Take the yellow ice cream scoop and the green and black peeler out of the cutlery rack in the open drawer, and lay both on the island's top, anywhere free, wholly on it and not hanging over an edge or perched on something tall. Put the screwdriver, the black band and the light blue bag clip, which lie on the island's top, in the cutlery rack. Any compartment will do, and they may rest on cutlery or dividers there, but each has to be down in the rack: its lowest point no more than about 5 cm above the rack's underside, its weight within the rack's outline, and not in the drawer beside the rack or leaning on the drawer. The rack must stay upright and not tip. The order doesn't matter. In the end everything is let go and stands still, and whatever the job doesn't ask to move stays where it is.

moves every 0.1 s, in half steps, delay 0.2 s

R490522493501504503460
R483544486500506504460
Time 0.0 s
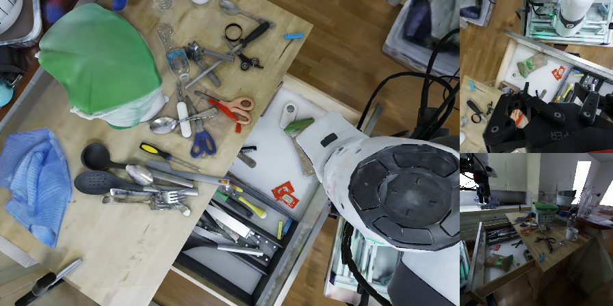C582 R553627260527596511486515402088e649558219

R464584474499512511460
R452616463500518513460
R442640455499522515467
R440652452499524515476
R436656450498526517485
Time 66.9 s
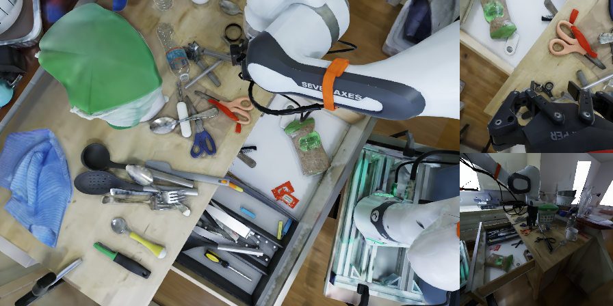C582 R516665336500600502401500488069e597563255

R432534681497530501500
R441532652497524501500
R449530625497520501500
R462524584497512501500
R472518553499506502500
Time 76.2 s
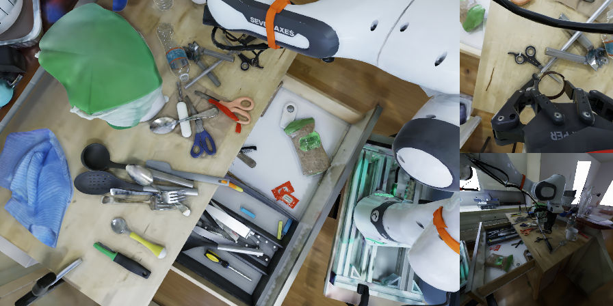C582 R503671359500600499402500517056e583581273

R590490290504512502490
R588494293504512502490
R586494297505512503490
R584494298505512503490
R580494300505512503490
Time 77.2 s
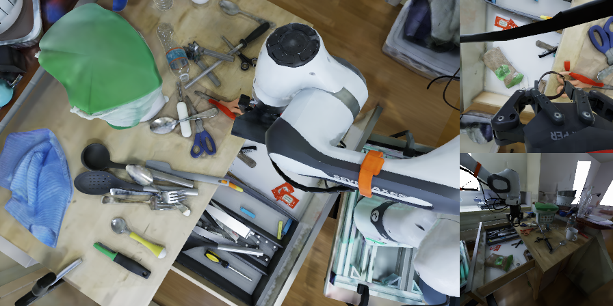C582 R523667292502600497405503531056e613554232

R579502320509512505490
R581506323510512503490
R577528330508514502490
R572548337508514502490
R556588358508516502490
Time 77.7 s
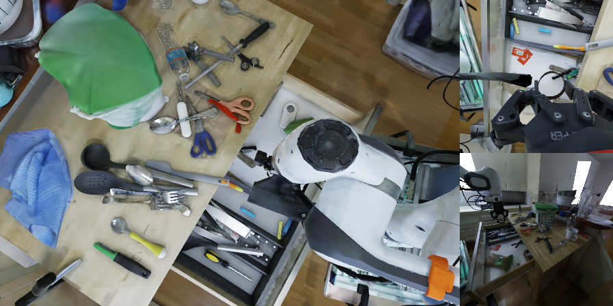C582 R532666258500600497407502537056e632554216

R540618379508516502490
R520650413508516502490
R505670437507514499490
R492684451504514497490
R484692453502514496490
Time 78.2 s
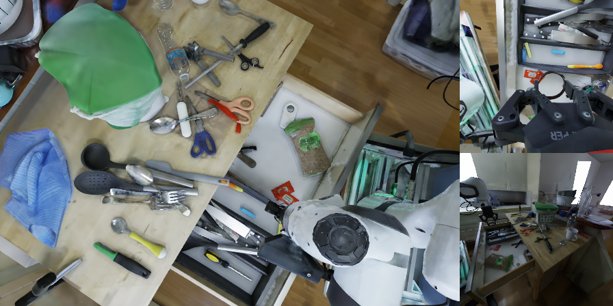C582 R537677232499600498410500543056e641557210

R485684460497512496490
R487674466497508496490
R491656470493506496490
R490644472491504500490e306564634
R494632477491502500490e326572600
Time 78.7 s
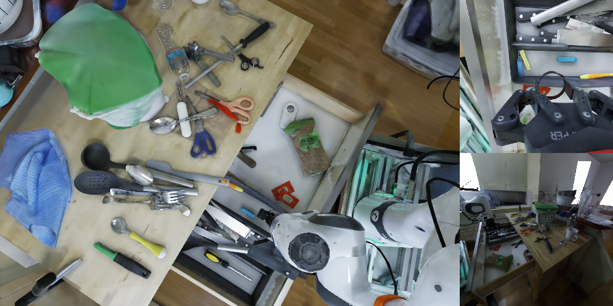C582 R535709225500600504413498549056e608555222

R502628476491502500490e340578557
R508606472492500498490
R507578470492500498490
R504552471495498502490
R503536474495496502490e454526466
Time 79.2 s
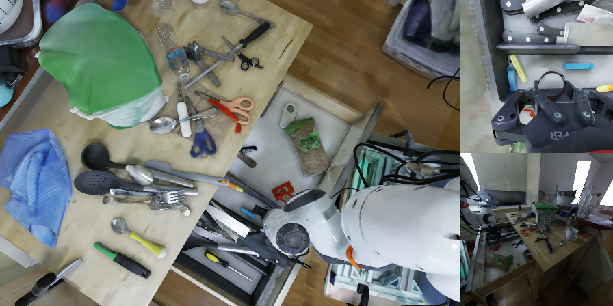C582 R533729226501600502414499552056e582564237

R507522474495496504490e471516469
R508512472495496502490
R510504473494496503490
R510500478494498503490
R511500479494498503514
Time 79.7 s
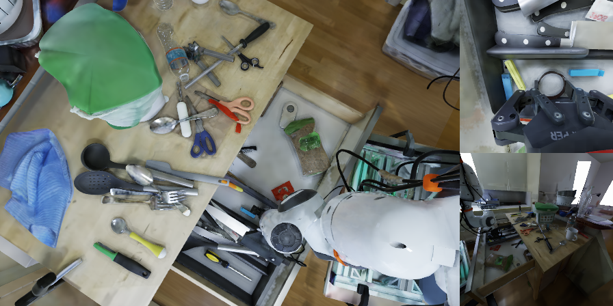C582 R533735225501600503414500552056e574569234

R512500477494498503512
R514500478495496502512
R514498483497498501506
R510498490
R506496494
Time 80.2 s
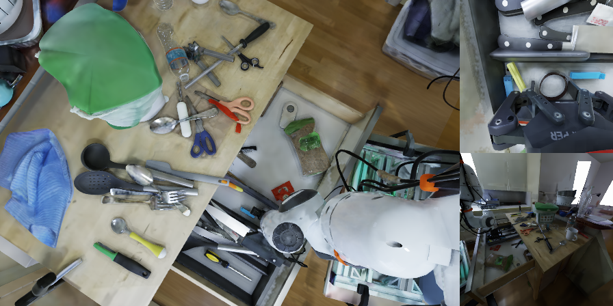C582 R533735223500600501414500551068e573570233

R503496499
R501496503
R500496504
R498496504
R499496502
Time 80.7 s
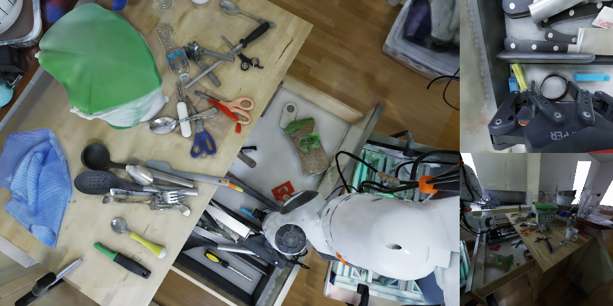C582 R534735222500600500414500551067e573570233

R499496502
R499496502
hold
hold
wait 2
R500476500
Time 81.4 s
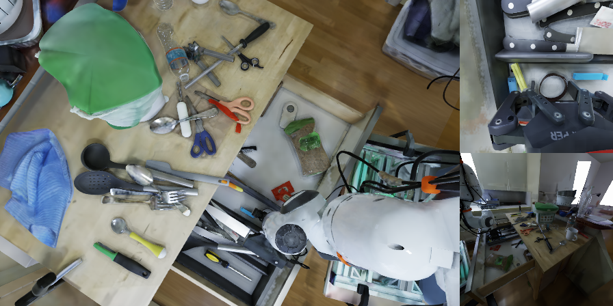C582 R534735222500600500414500551067e573569233

R500452500
R501418503
R502390508
R502368517
R505358525
